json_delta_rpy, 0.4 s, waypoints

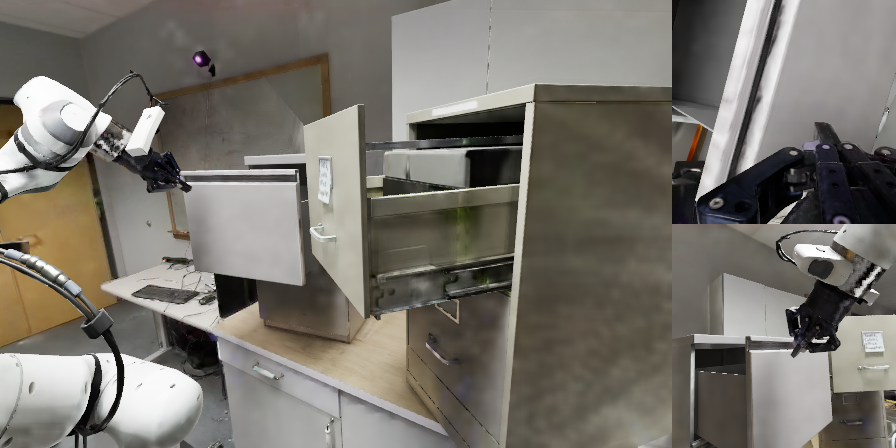R 305 244 610, 76 -13 -64, -63 -37 -68, 0. Camera -199 -550 689, 82 53 -22, 54 -84 -4

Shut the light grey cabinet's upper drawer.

{"arm": {"position": {"x": 10.8, "y": -1.7, "z": -16.5}, "rotation": {"roll": 0.5, "pitch": -2.4, "yaw": 0.2}}}
